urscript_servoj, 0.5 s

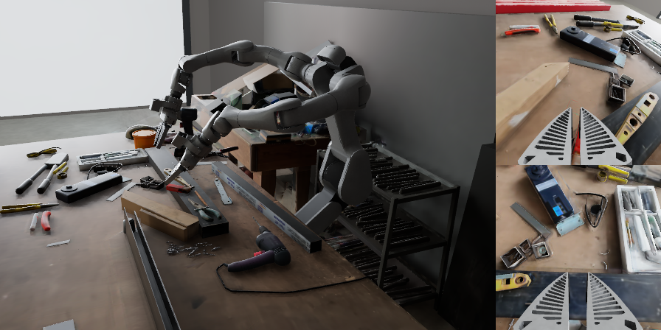R joints 47 -64 -132 -69 98 -55 9, 620 -502 134, 39 3 -92, 8 -100 0, 30. L joints -13 25 98 -90 -120 23 40, 646 -123 101, 54 -39 -75, -45 -88 14, 13. Camera 977 1679 822, -33 -88 -34, -94 35 0
servoj([0.8290, -1.1157, -2.3028, -1.2117, 1.7162, -0.9585, 0.1628]) # right
rq_move(190) # right
servoj([-0.2247, 0.4442, 1.7038, -1.5738, -2.0986, 0.4039, 0.7014]) # left
rq_move(228) # left

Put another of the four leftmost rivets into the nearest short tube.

rq_move(191) # right
servoj([-0.2251, 0.6565, 1.6680, -1.7190, -2.0837, 0.5110, 0.6946]) # left
rq_move(208) # left
